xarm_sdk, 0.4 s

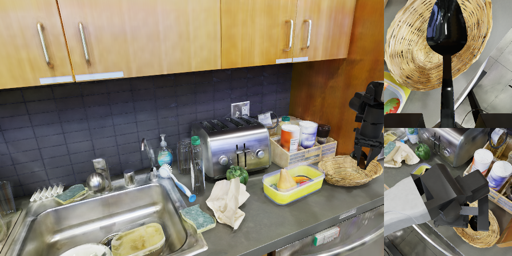R 424 -150 140, 12 -8 -99, -83 -55 -5, 18. Camera -3 607 532, 89 -32 -33, -36 -93 -6
arm.set_servo_cartesian([423.8, -150.2, 139.8, -177.0, -7.7, -56.7])
arm.set_gripper_position(208)

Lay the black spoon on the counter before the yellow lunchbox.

arm.set_servo_cartesian([420.7, -149.0, 155.2, -176.3, -8.5, -56.8])
arm.set_gripper_position(59)
